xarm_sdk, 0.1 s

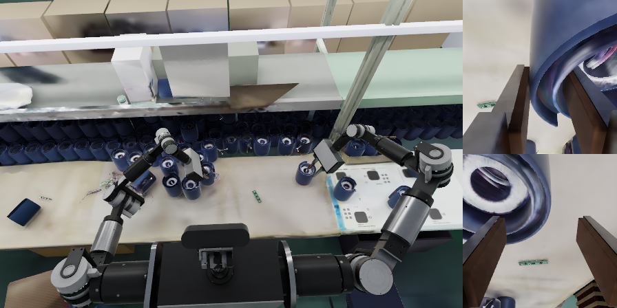R 511 -437 142, -11 41 -91, -96 -27 0, 41. L 517 84 139, 7 -41 -91, 98 18 -1, 18. Camera -157 -49 1288, 57 0 -82, -3 -100 -3
right.set_servo_cartesian([511.4, -436.5, 141.7, 180.0, 25.1, -74.5])
right.set_gripper_position(475)
left.set_servo_cartesian([516.9, 84.3, 139.4, -179.6, 24.7, 100.5])
left.set_gripper_position(201)

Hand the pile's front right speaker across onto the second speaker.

right.set_servo_cartesian([514.2, -402.2, 179.0, 180.0, 25.1, -76.0])
right.set_gripper_position(494)
left.set_servo_cartesian([499.4, 42.3, 175.8, -179.6, 24.7, 99.0])
left.set_gripper_position(0)
